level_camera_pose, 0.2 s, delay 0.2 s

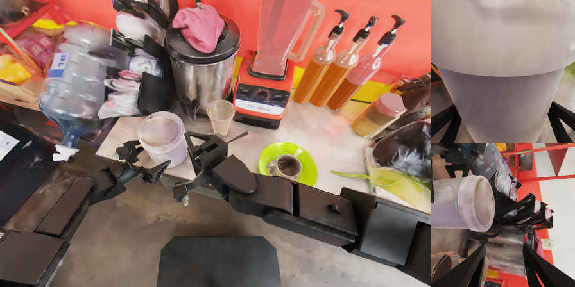R -55 386 226, -66 17 73, -4 -98 19, 46. L -179 544 284, 75 8 66, 66 0 -75, 99. Base. Camera 594, 1 86 50, 100 -1 0
R486596306434517573496402519046 L455636321575508566566500425099 B500500500

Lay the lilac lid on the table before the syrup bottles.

R477612310430512571492401509043 L455636321575508566566500425085 B500500501
